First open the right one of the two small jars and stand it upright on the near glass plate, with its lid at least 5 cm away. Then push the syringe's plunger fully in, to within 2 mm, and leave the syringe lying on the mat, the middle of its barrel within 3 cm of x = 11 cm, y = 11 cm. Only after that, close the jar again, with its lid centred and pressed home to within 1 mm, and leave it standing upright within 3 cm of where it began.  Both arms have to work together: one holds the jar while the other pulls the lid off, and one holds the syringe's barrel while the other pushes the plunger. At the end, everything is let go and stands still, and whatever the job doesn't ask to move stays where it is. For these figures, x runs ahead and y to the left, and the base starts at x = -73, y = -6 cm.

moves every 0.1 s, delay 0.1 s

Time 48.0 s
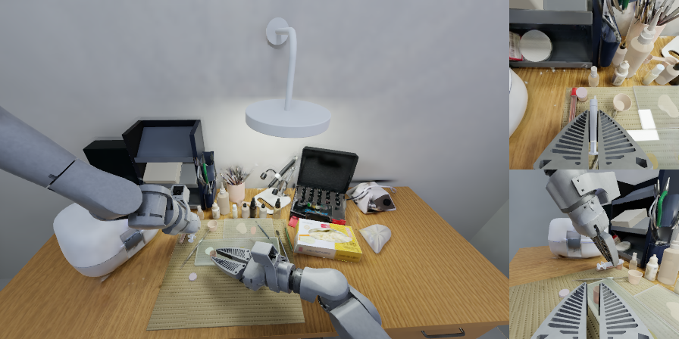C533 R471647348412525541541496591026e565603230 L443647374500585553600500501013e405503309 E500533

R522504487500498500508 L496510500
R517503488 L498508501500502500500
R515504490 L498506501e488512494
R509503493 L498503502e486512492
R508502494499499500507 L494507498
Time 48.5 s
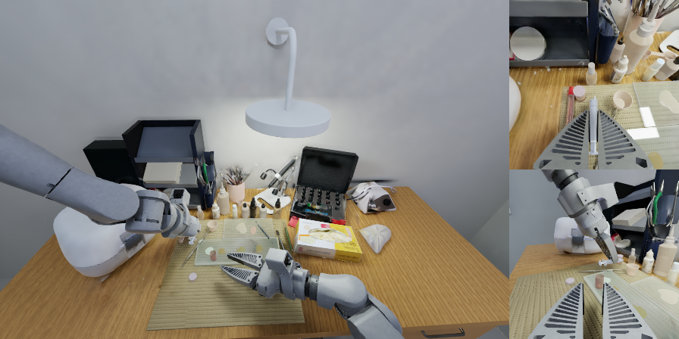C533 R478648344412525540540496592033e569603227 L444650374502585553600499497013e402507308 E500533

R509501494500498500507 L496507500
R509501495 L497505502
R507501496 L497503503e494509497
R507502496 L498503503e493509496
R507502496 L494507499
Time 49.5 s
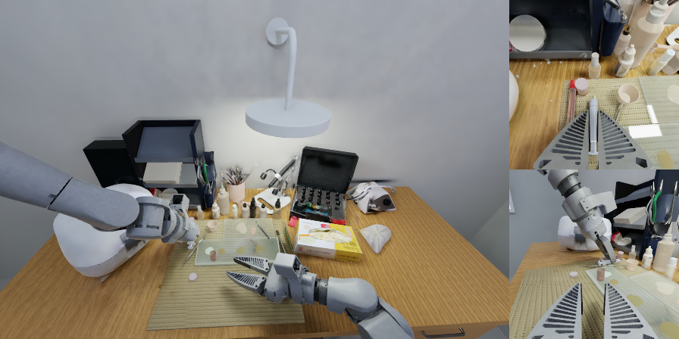C533 R483650341411526538538495592039e572602226 L444654374502585553600499497013e399513307 E500533

R502499499 L496501501500500501509
R502499499 L496500501500500501505
L498499502
L499499502
hold
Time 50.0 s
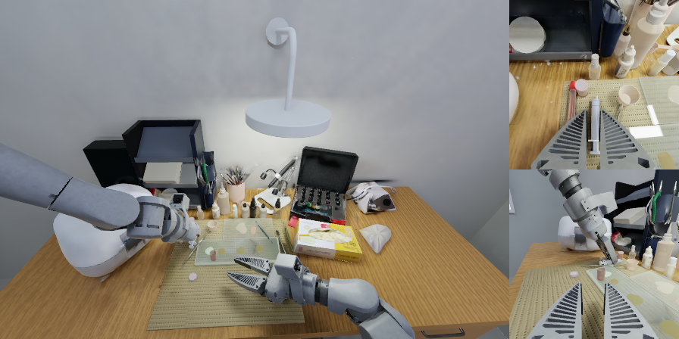C533 R483650340411526538538496592039e572602226 L443654374501585552600500497021e398513306 E500533

hold
hold
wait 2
L500491498
L500481496
L503470488498503500500
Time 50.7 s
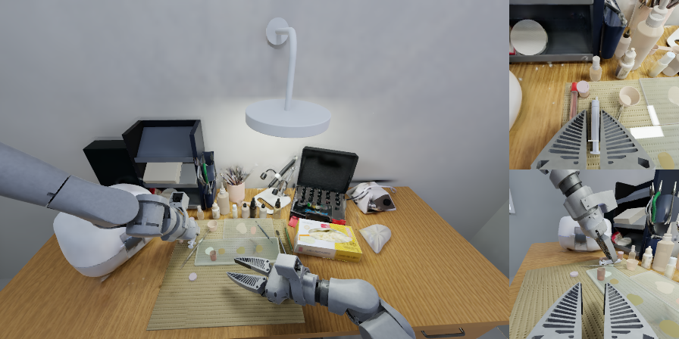C533 R483650340411525538538496592039e572602226 L442652374501585552600501497021e397511305 E500533

L504463481496506501500e479476471
L506474479493510503500e484480476
L507489477491513504500
L507499474489514504505
L506501475489515504505
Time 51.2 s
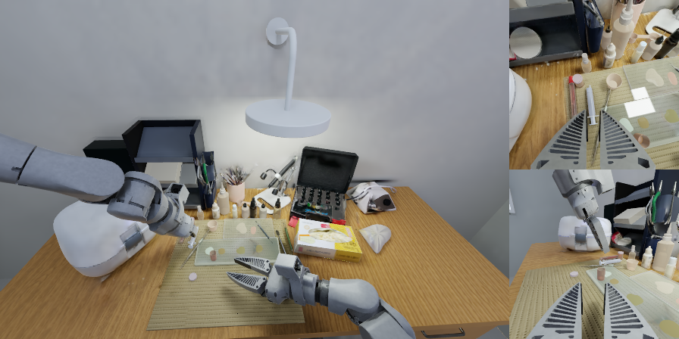C533 R483650340411525538538496592039e572602225 L444642363504591541598504481022e393502297 E500533

L506503476489515504506e508490506
L506504475489514505500e510493508
L506506472489514505500
L506506471488515505500
L506505473489515504505
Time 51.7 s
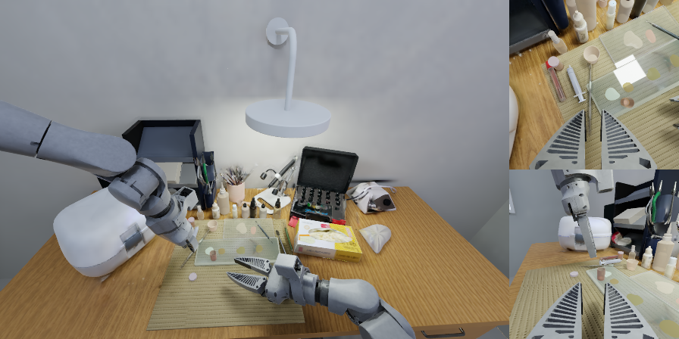C533 R483650340411525538538496592039e572602225 L447644351504598522590506456027e398497301 E500533

L505505476490513504505
L503504483493509503500
L503503486494507503500
L504503486494507502500
L504503487495506502500
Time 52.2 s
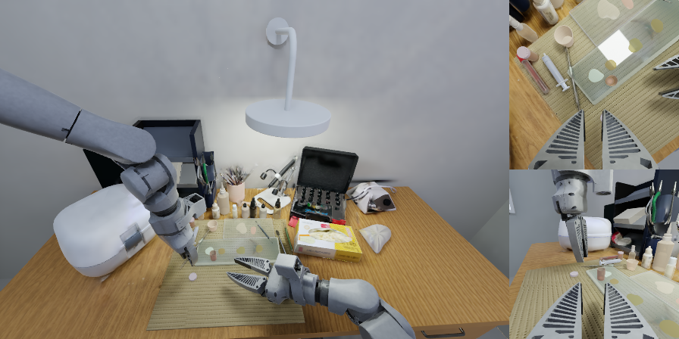C533 R483650340411525538538496592039e572602225 L448645342501600508580504440030e406493307 E500533

L502502489496505502500
L503502491496504501500
L502502494498503500500e501503502
L501502494498503500500e500503501
L502502492497503501500
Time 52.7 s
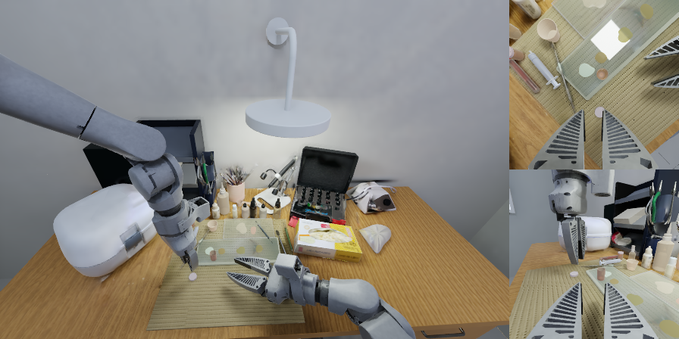C533 R483650340411525538538496592039e572602225 L449646339499600502575502434030e411493309 E500533

L502502492497503501500
L503501492497503501500
L502501494
L502501496
L502501497
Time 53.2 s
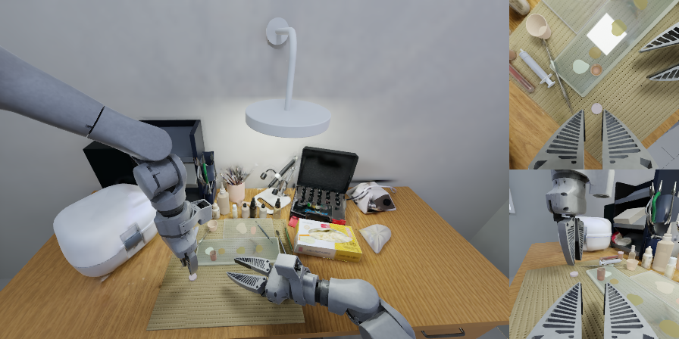C533 R483650340411525538538496592039e572602225 L449646337497600500572502431030e412493310 E500533

L501501497
L501501497
L502501497
L501500498
hold
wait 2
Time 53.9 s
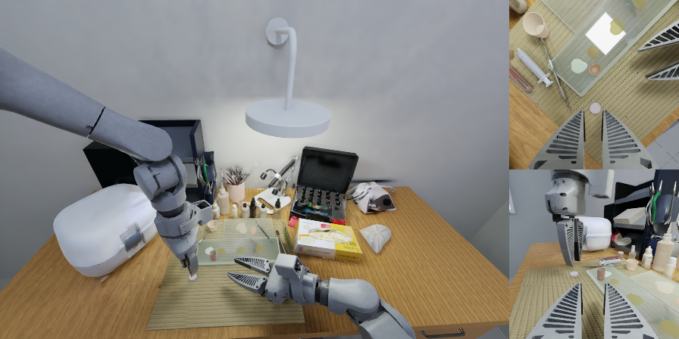C533 R483650340411525538538496592039e572602225 L450646336497600499572501431030e413494311 E500533

hold
L501509498
L502517497
L501521499
L499521501
L499516502
L499511502
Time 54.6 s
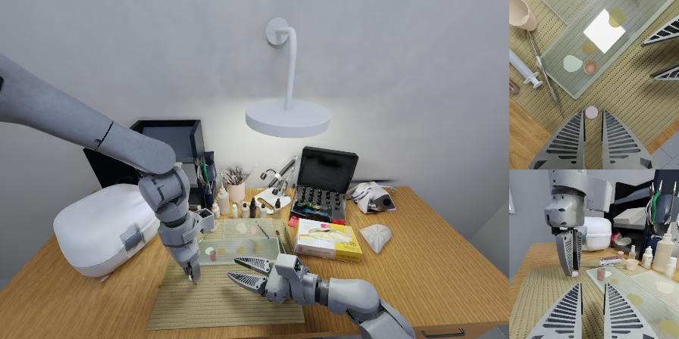C533 R483650340411525538538496592039e572602225 L451654335498600498572500431030e414498313 E500533

L499505503
L499502503
L499501503
L499501503
L499501503501500500494
L499501503501500500494
L499501503501500500488
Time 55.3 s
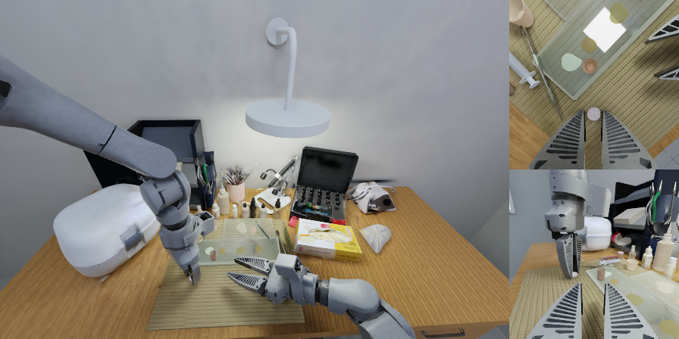C533 R483650340411525538538496592039e572602225 L450655335498600498572501431026e414500314 E500533

L500501502500500500488
L500501502500500500488
L500501502500500500494
L500501502501500500494
L500490501501500500494e493496495
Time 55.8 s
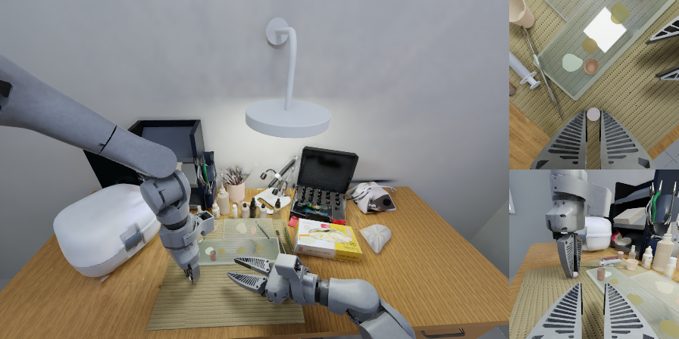C533 R483650340411525538538496592039e572602226 L450655335497600498572500431023e414499314 E500533

L500479502501500500504
L504470506500506500500
L509466513500512500500
L513478518501517500500
L513491521501519500500
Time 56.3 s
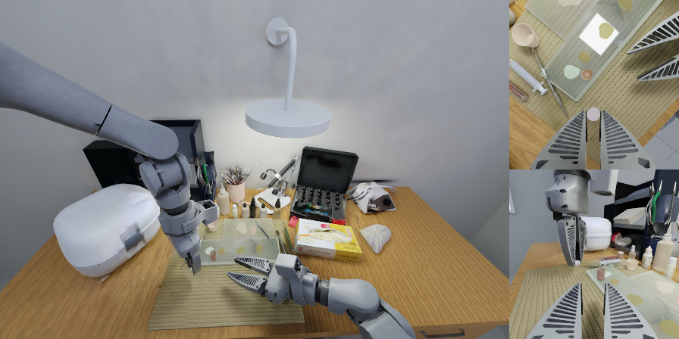C533 R483650340411525538538496592039e572602225 L453644338498600498564500423023e415494312 E500533

L514498518500519501500
L513500515500517501500
L509501510500512501500e508505506
L507501508500510500500e505505504
L505503506499509500500
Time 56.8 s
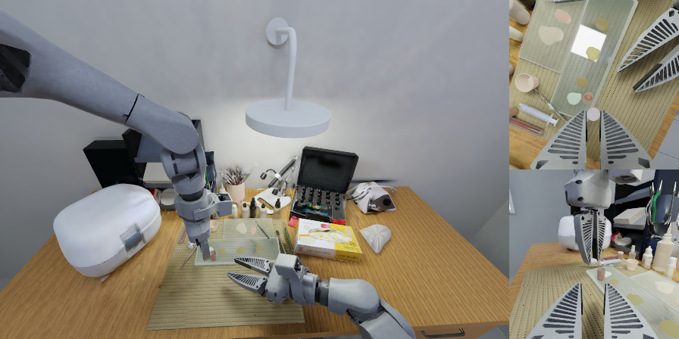C533 R483650340411525538538496592039e572602225 L460643346498600500539501408023e422493315 E500533

L506501508500508500500
L507501508501507500500
L506500506500506500500
L504500504500503500500
L503500505501503500500
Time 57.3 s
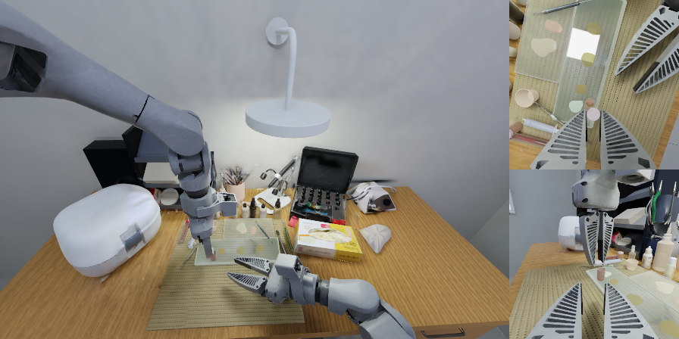C533 R483650340411525538538496592039e572602225 L462643349497600499528500404023e426493316 E500533

L504501505501504500500
L505501505500505500500
L505500505500505500500
L503500504
L501500502
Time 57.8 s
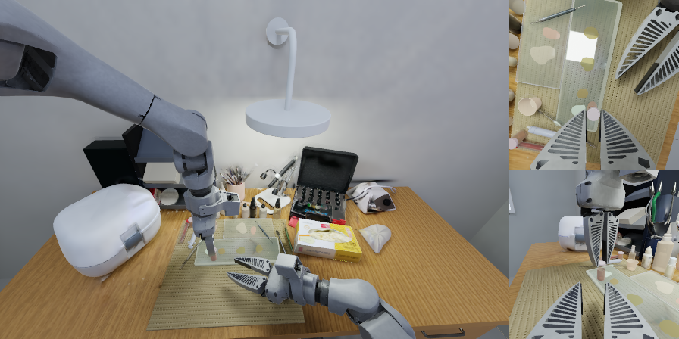C533 R483650340411525538538496592039e572602225 L464643351497600500522501402023e428493317 E500533

L500500502
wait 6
L499503500
L498505500
L498506500
L499504501
L499504501
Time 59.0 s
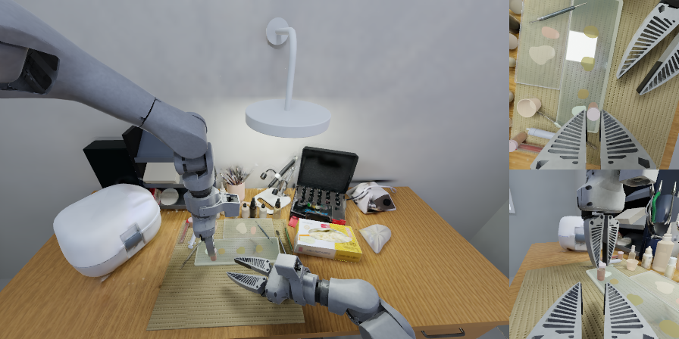C533 R483650340411525538538496592039e572602225 L464645351497600500521501402023e428494318 E500533

L499505500
L500506500
L500504501
L500504501
L499504501
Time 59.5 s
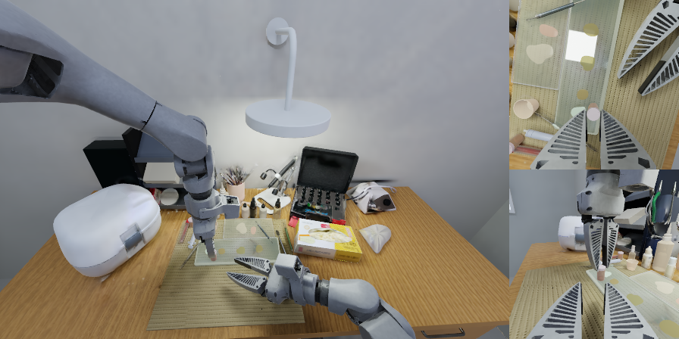C533 R483650340411525538538496592039e572602225 L464646351497600500521500402023e428495318 E500533

L499504501
L500504501
L500503501
L500500500
hold
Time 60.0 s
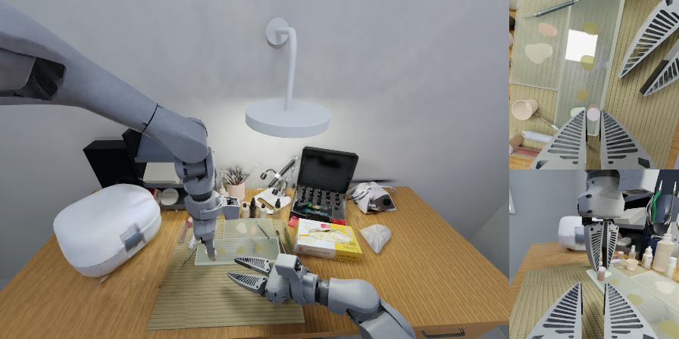C533 R483650340411525538538496592039e572602225 L464647351497600500521501402023e428495318 E500533

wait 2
L500490500
L500480500
L495470510500504500500
L491464520500508500500
L487476531500510500500
L486490536501511499500
